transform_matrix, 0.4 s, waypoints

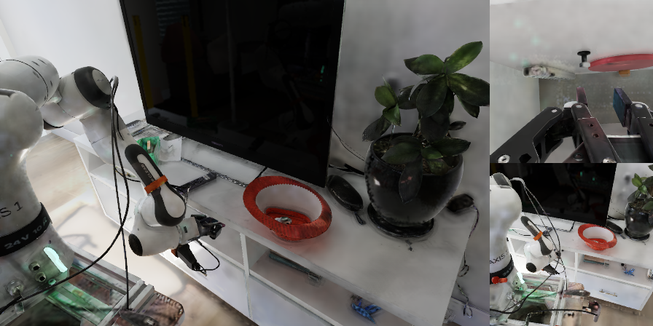R 517 -80 -128, 89 -21 -41, 26 96 6, 32. Camera -173 -640 685, 72 44 -54, 48 -88 -8
matrix: -0.379 0.259 0.889 0.517 0.162 0.964 -0.212 -0.080 -0.911 0.064 -0.407 -0.128; gripper: 0.032

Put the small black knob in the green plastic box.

matrix: -0.321 0.192 0.927 0.589 0.093 0.981 -0.171 -0.103 -0.942 0.031 -0.333 -0.178; gripper: 0.031
